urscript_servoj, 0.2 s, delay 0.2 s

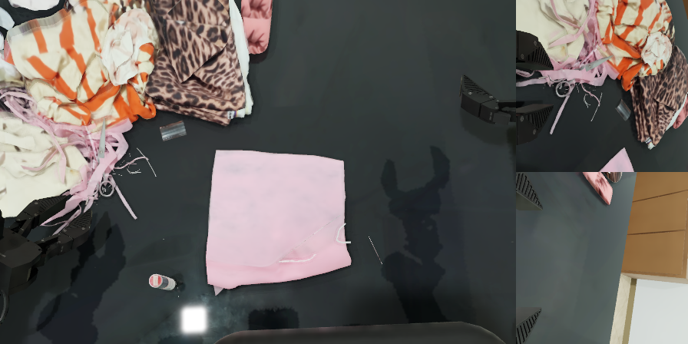R joints 4 -14 -22 -140 12 73 49, 485 -342 187, 80 21 -56, 27 -96 2, 108. L joints -41 109 -93 -130 62 -5 6, 311 336 72, 61 -31 -73, -50 -87 -5, 44. Camera 146 34 815, 28 -1 -96, -5 -100 0
servoj([0.0730, -0.2424, -0.3753, -2.4412, 0.2015, 1.2705, 0.8529]) # right
rq_move(0) # right
servoj([-0.7100, 1.8939, -1.6273, -2.2699, 1.0823, -0.0873, 0.1086]) # left
rq_move(152) # left

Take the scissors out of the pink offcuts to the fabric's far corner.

servoj([-0.7088, 1.8337, -1.6458, -2.2387, 1.0699, -0.1248, 0.1506]) # left
rq_move(177) # left
